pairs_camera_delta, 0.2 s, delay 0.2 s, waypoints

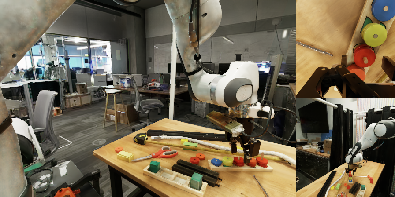R 339 214 600, 10 96 25, -23 -23 95, 56. Camera 387, -2 -98 -20

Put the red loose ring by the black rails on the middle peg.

position x=-51 y=-50 z=+0 rotation rx=+0.0 ry=-0.2 rz=+0.2 grip=+6
